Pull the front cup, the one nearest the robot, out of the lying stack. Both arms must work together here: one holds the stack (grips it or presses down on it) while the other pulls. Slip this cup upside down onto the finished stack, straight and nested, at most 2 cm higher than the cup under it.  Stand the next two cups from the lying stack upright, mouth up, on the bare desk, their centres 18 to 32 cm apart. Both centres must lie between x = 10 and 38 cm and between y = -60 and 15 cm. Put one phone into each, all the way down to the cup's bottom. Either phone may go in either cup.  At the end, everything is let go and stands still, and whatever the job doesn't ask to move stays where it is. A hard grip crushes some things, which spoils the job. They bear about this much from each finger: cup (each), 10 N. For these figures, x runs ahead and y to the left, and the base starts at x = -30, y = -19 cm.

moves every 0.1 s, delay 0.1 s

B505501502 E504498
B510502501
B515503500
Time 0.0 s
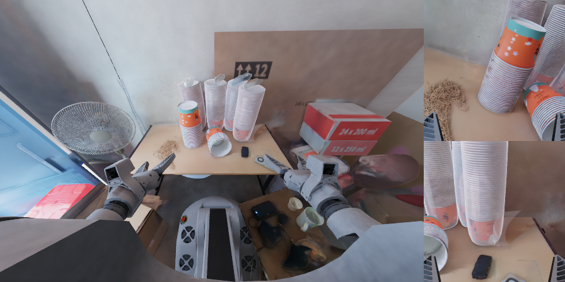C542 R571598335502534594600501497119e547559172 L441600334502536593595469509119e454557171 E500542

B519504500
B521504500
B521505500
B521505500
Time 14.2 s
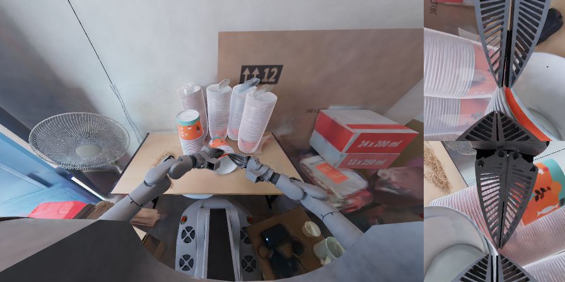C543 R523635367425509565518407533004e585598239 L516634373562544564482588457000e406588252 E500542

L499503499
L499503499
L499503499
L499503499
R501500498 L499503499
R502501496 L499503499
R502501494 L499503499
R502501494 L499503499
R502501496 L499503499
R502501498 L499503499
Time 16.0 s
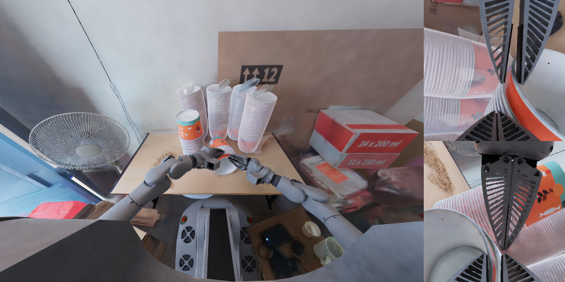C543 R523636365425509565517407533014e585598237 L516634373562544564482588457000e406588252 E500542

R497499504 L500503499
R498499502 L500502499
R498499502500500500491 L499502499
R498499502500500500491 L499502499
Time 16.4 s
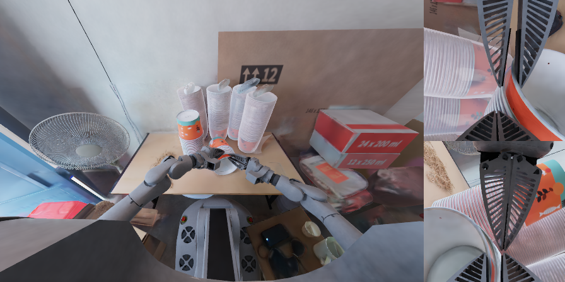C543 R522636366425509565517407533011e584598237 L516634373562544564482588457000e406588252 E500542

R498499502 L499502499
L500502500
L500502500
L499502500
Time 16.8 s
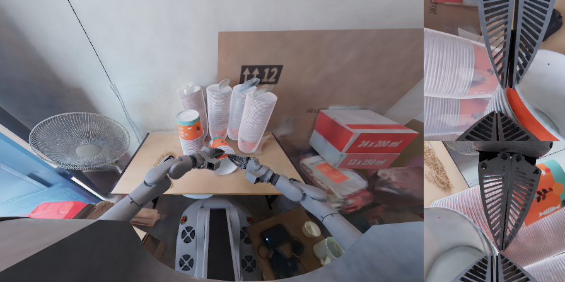C543 R522636366425509566518407533004e584598238 L516634373562544564482588457000e406588252 E500542

L499502499
L499502500
L500502500
L500502500
L499502500
L499502499
L499502500
L499502500
L499502500
L500502500
L500502500
R500501499500500500512 L499502500
R500501499500500500512 L499502499
R500502500500500500508 L499502500
R500502500 L499502500
L499502500
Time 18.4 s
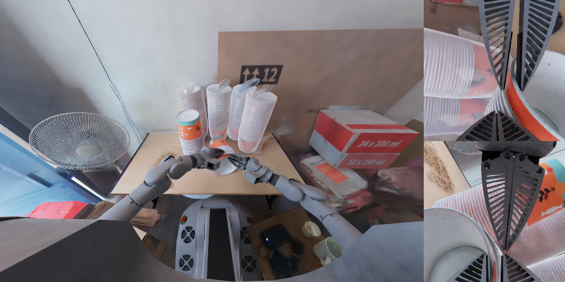C543 R522637366425510565517407533014e584599238 L516634373562544564482588457000e406588252 E500542

R499500501 L499502500
R499500502 L499502500
R499499503 L499502500
R499499503 L499502500
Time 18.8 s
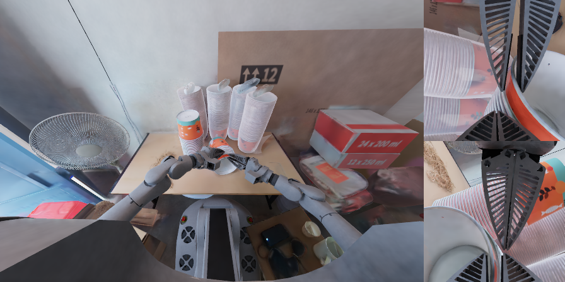C543 R522637367425509566518407533014e584599238 L516634373562544564482588457000e406588252 E500542

R499499503 L499502500
R499499502 L499502500
L500502499
L500502499
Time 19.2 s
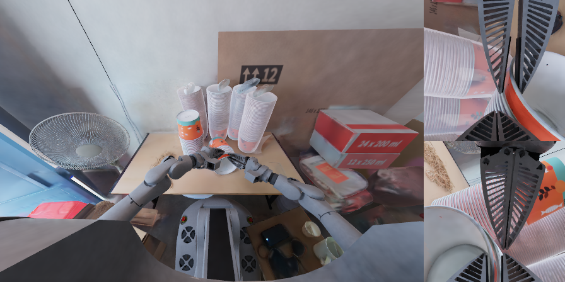C543 R521637368425509566518407533014e584599239 L516634373562544564482588457000e406588252 E500542

L500502499
L500502499
L500502499
L500502499
L500502499
L500502499
L500502499
L500502499
L500502499
L500502499
L500502499
R501499500 L500502499
L500502499
R501499500 L500502499
L500502499
L500502499
R501499501500500500491 L500502499
R502499501500500500491 L500502499
R502500500 L500502499
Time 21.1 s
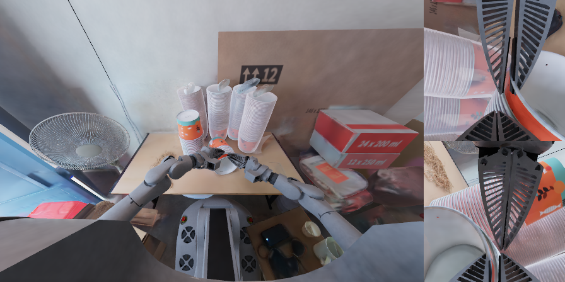C543 R521636368425509566518407533007e584599239 L516634373562544564482588457000e406588252 E500542

R501502499 L500502499
L500502499
L500502500
L500502500
L499502499
L499502499
L499502500
hold
L500502500
L500502500
L499502500
L499502500
L499502500
L499502500
R501499497 L499502500
R502498494 L499502500
R503497491 L499502500
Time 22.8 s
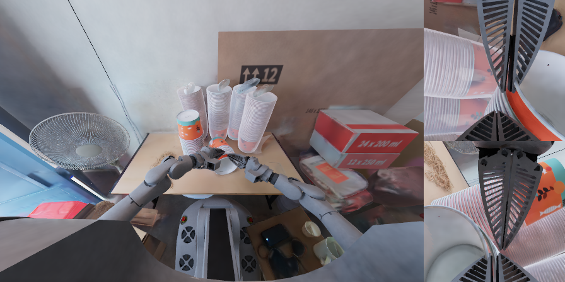C543 R522637367425509565517407533004e584599239 L516634373562544564482588457000e406588252 E500542

R503497490 L499502500
R503496491 L499502500
R503496495 L499502500
R503496497 L499502500
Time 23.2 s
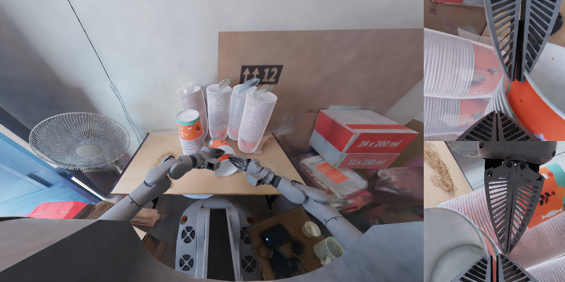C543 R522637363425510565516407534004e585598235 L516634373562544564482588457000e406588252 E500542

R503495498 L499502500
R503494497 L499502500
R503494497 L499502500
R503494497 L499502500
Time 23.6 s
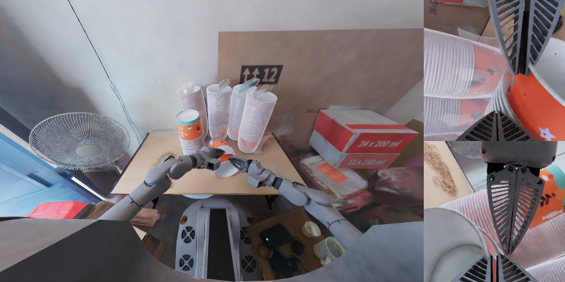C543 R523637361425510565516407534004e586598233 L516634373562544564482588457000e406588252 E500542

R502494500 L499502500
R501494502 L499502500
R501494503 L499502500
R501494503 L499502500
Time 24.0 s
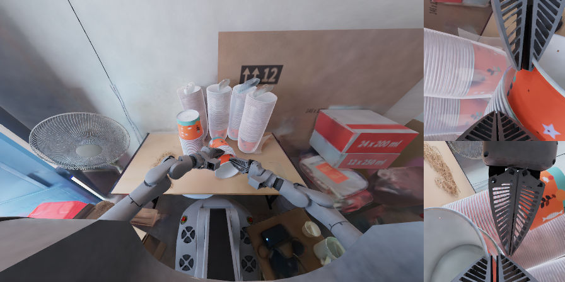C543 R523637359425511565516407534004e586597232 L516634373562544564482588457000e406588252 E500542

R501494503 L499502500
R501496503 L499502500
R501497502 L499502500
R501498501 L499502500
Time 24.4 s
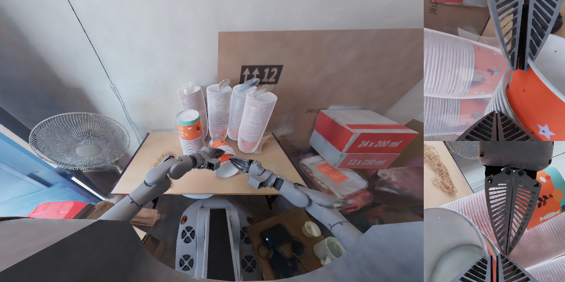C543 R523636360425510565517407533004e586597232 L516634373562544564482588457000e406588252 E500542

L499502500
L499502500
L499502500
L499502500
L499502500
R502499494 L499502500
R504499487
R505500478 L499502500
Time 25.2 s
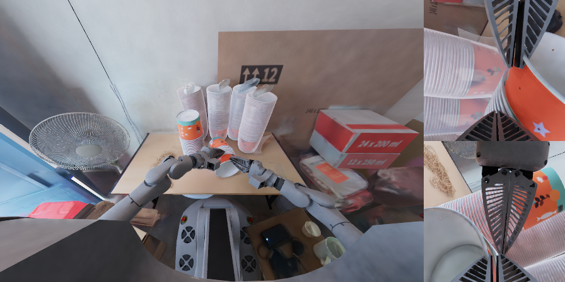C543 R524635359425509566517407533004e587597230 L516634373562544564482588457000e406588252 E500542

R506500473 L499502500
R506500470 L499502500
R506500468 L499502500
R505500467 L499502500
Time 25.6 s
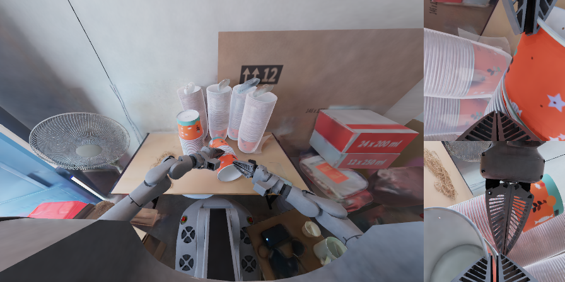C543 R527633350425509566518407532004e589595222 L516634373562544564482588457000e406588252 E500542

R505500467 L499502500
R504500469501497498500 L499502500
R502499471502495496500 L499502500
R501496476503493493500 L499500500
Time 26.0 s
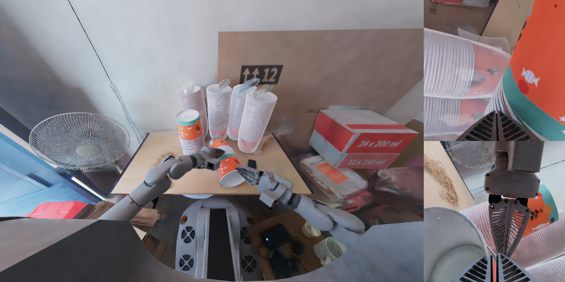C543 R530631340425508565516406531004e592591214 L516634373562544564482588457000e406588252 E500542

R500495478505492492500 L499497500
R499494480506492491500 L498493499
R498493481506492491500 L497488499
R498492481506491491500 L493483495500501499500
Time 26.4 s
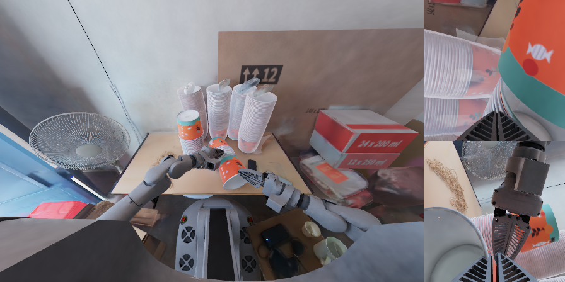C543 R531628333420512559504403525004e597587211 L516633372562545564481588456000e405587252 E500542

R499493481506491491500 L490480491
R499493482505492491500 L484483481500504497540
R499494482505492491500 L481487473499507496540
R499499486503494493500 L484494478500505497540
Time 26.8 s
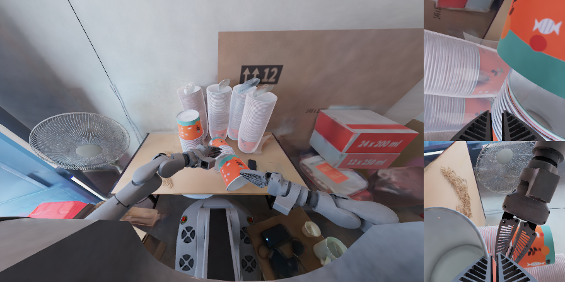C543 R531623328416517552490402515004e602583211 L510627368565544562482588456022e400583248 E500542

R499499488503495495500 L485498477500506497540
R499498487503494494500 L482499473499509496540
R499497487503494494500 L479502473499509497540
R500498488503495494500 L486503470499511499540
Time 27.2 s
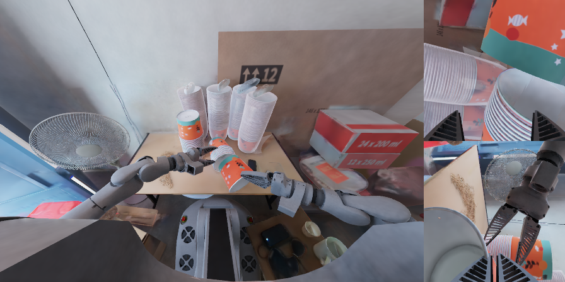C543 R531620324414520547482402509004e605581210 L502626359573542555481588457081e391574244 E500542

R500499488503495494500 L491503467499514500532
R499501491502496496500e509491499 L503501472499516504517
R499503494e508493500 L513499479499515507506
R500505497 L512492491501510505500
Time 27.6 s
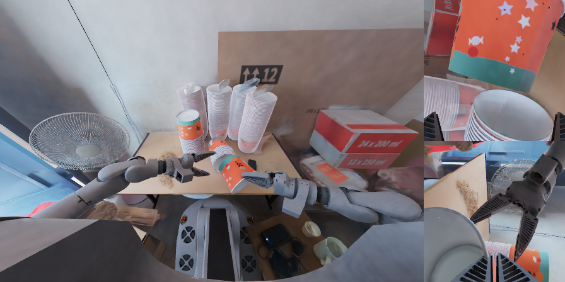C543 R531618321413523544476403504004e608578210 L499630347580545541472587459118e386567245 E500542

R499505497 L512490495502508503500
R499504497 L515493493501508504500
R499504497 L515492494501508504500
R500504498 L513490497501506502500
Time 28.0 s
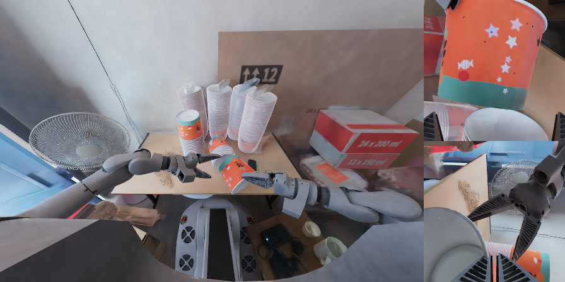C543 R532619321413524543476403504004e609577210 L505630342580553529459583463119e386565252 E500542

R500502499 L509491499501504500500
L508492498501504500500
L508494497500504501500
L508493498500503501500
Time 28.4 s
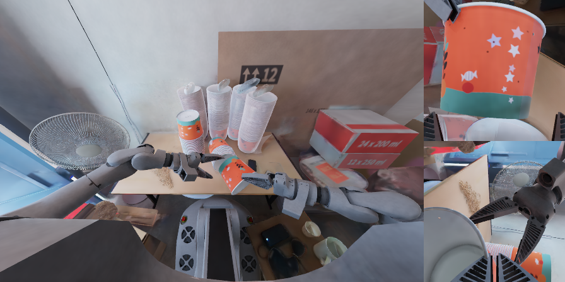C543 R531619320413524543475403504004e609577210 L507630340580555524454582466119e387565256 E500542

L508492499501503501500
L509493498501503500500
L509493499501503500500
L507493499
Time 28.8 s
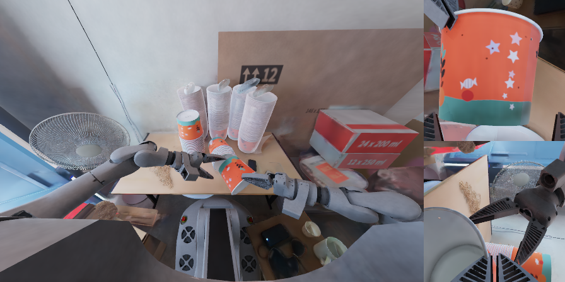C543 R531620320413524543475403504004e609577210 L509630339579558521450580468119e388566258 E500542

L505493500
L504494500
L504494500
L504494500
L504494500
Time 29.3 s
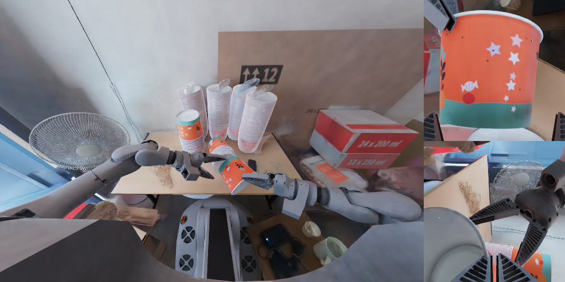C543 R531620320413524543475403504004e609577210 L510630339579558520449580468119e388566259 E500542

L503495499
L502497500
hold
hold
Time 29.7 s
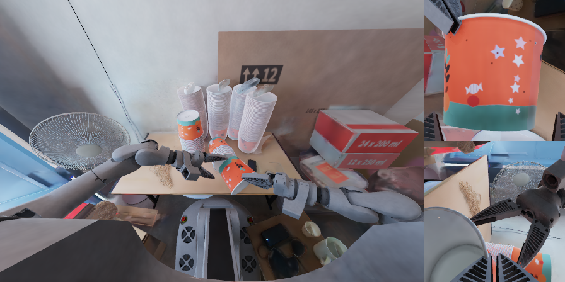C543 R531620320413524543475403504004e609577210 L510629338579557520450581469119e388566259 E500542

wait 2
L507503503501500501500
L514505506502500502500
L516508510503500502500
L514506511503500502500
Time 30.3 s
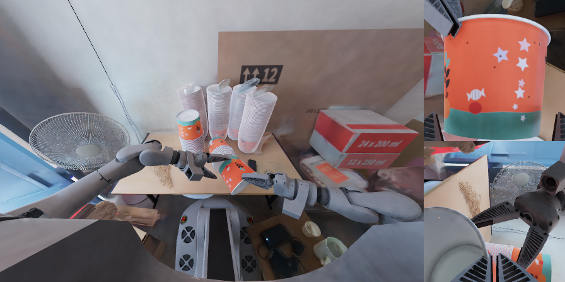C543 R531620320413524543475403504004e609577210 L514630339579558520449581470119e390568261 E500542

L511506511503499502500
L507504509502499502500
L506504506
L504505507
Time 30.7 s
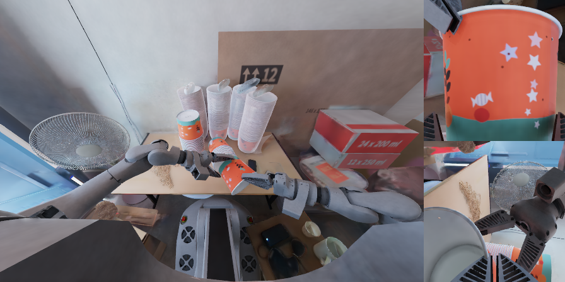C543 R531620320413524543475403504004e609577210 L519631341579558521448581473119e393572263 E500542

L503506507501499501500
L502506506
L502505504
L502505505
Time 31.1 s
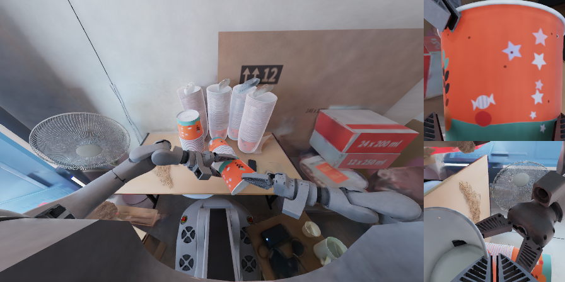C543 R531620320413524543475403504004e609577210 L521632342579558522447581474119e395573264 E500542

L502505505
L500504505
L499503504
L498503504
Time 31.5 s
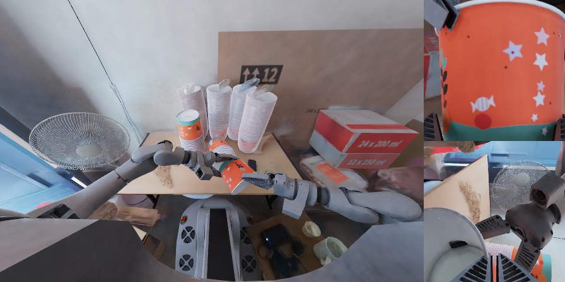C543 R531620320413524543475403504004e609577210 L522633342578558522447581474119e396574265 E500542

L498502503
L498502503
L498502503
L499502502
hold
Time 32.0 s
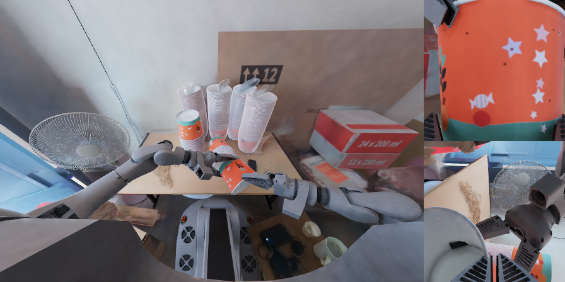C543 R531620320413524543475403504004e609577210 L522633343578558522447581473119e396574265 E500542

hold
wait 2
L500500500501500500491
L500500500501500500491
L500500499500500500495
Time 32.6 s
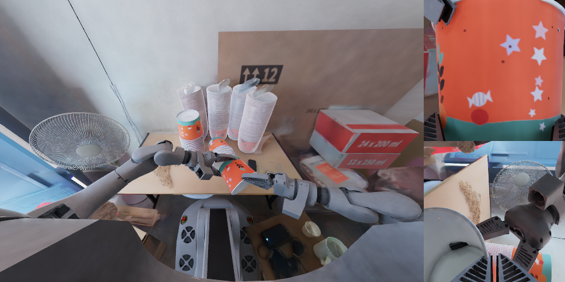C543 R532620320413524543475403504004e609577210 L522634343578559523447581474115e396574265 E500542

hold
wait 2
L500499499500500500507
hold
hold
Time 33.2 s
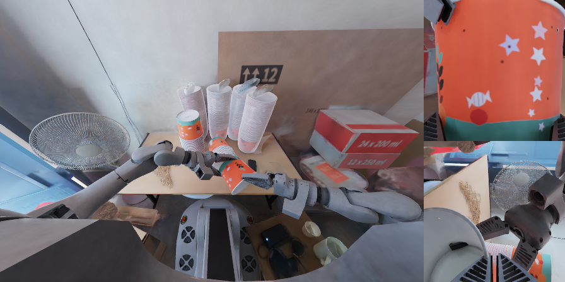C543 R531620320413524543475403504004e609577210 L522634343578559523447581474114e396574265 E500542

hold
R500501500500500500512
R500501500500500500512
R501501499500500500508
R501500497
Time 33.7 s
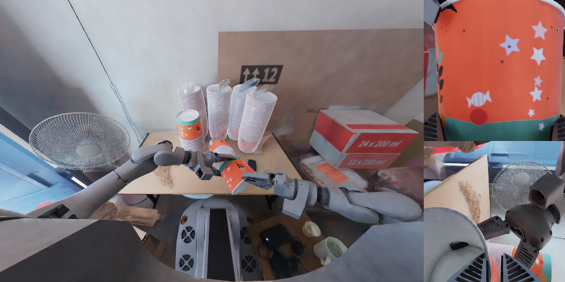C543 R532620320413524543475403504014e609577210 L522633343578558523447581474114e396574265 E500542

R506501490
R511501483
R511502479 L497493502504501502500
R510502478 L494485503508502503500
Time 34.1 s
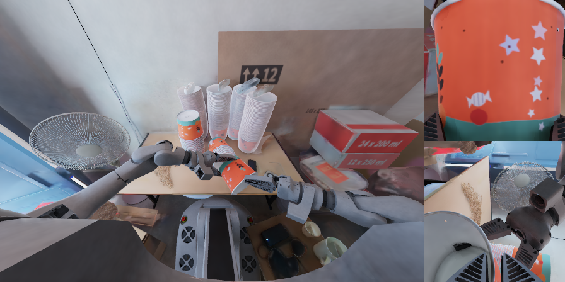C543 R535620317413524543475403504014e609575207 L522633343578558523447581475114e395574264 E500542

R506502486e504488489 L490477504512504505500
R501501494e505491495 L489473503514505505500
L488470502516505506500
R499498500 L487470502516505507500
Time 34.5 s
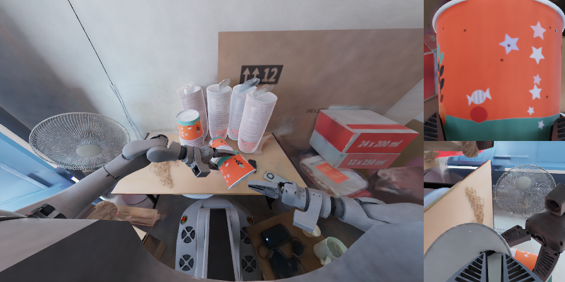C543 R537621312413525543474403504014e610572203 L518622345576558530442581491113e391569263 E500542

R498499504499501502500 L488469501517506507500
R498500507499502503500 L488468502517506507500
R500502513499503502500 L488470501516506507500
R500501517499503503500 L487470501516506507500
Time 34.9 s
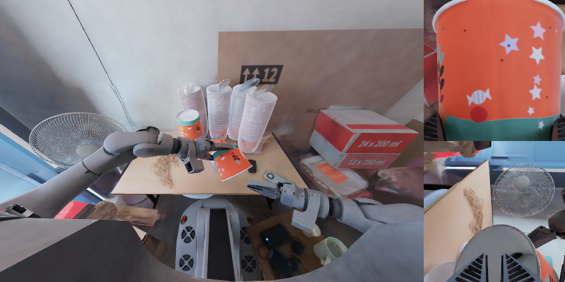C543 R536622313413524543477403506014e609573204 L513609347573556538435575513113e386562260 E500542

R499502519498503503500 L487470501517506507500
R500502520498503503500 L488470501517506507500
R500502520498503503500 L488472500516506507500
R500502520498503503500 L488472501516506507500
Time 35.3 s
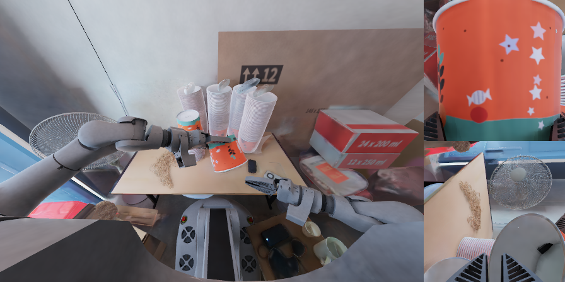C543 R536623318414522546481402511014e609576208 L508595349572552546431564535113e382555256 E500542

R500502520499503503500 L488472501516505507500
R500502520499504503500 L488472501516505507500
R500501520498504504500 L489472500515506507500
R500501520498504504500 L488472500515506507500
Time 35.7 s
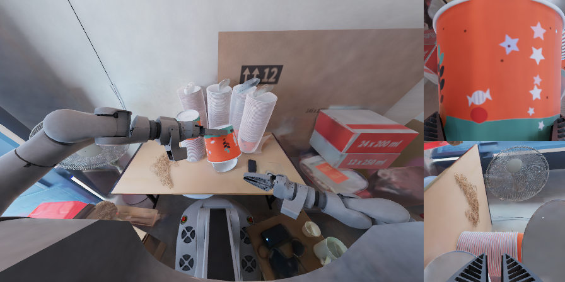C543 R535625325415519549486402515014e608579212 L503581350571546553430547553113e380550251 E500542

R500502520498503503500 L488471502516505507500
R500502520498503503500 L489472502516505506500
R500501520499504503500 L489471502516505506500
R500501520499504504500 L488470502515505506500
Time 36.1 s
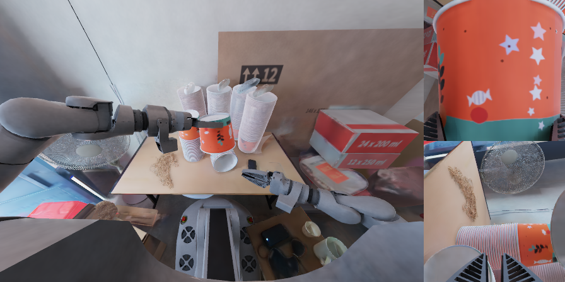C543 R535627331416518551491402519014e607582215 L498568352571540558431527567113e379549247 E500542

R499502520498503504500e498506512 L488470503515505506500
R500502520498503503500e499505512 L487469504516505506500
R501502520498504503500 L487470505516504506500
R500502520498504503500 L486471507515504506500
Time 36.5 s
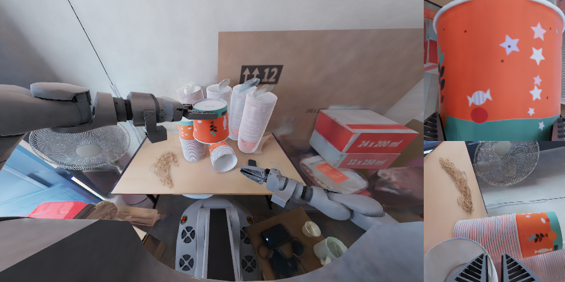C543 R534628337417515554497403522014e605584219 L494554353573532561435505576113e379551243 E500542

R499502520498503503500 L483478516511501504500
R500501520499503504500 L479484525508497502500
R500500518499503503500 L478490531505494500500
R499499516499503503500 L479496532502493499500
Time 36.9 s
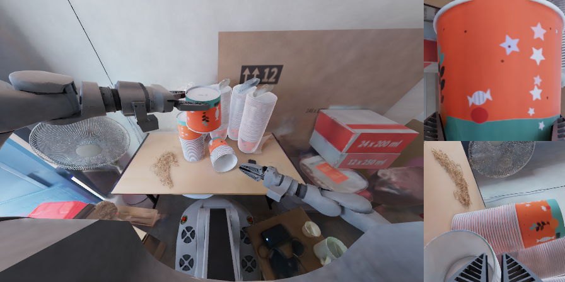C543 R534630343419514557501403525014e603587223 L487547360571527565435491575113e380552242 E500542

R499500514499503503500 L479498533502492498500
R500500514499502503500 L478499534502491498500
R500500514499502502500 L478500534500491498500
R499500513499502502500 L477500535500491498500
